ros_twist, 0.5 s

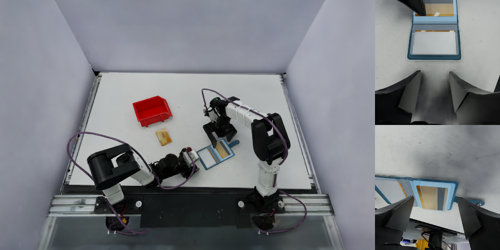R 286 -156 30, -6 8 -100, 46 -88 -10, 80. L 179 -25 18, 44 -81 -39, -88 -48 0, 50. Camera -164 9 946, 51 0 -86, 0 -100 0

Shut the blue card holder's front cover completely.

right_twist: {linear: {x: -0.001, y: 0.000, z: 0.002}, angular: {x: 0.00, y: -0.02, z: -0.01}}
right_gripper: {position: 0.081}
left_twist: {linear: {x: -0.001, y: 0.000, z: -0.002}, angular: {x: 0.00, y: 0.01, z: 0.00}}
left_gripper: {position: 0.050}
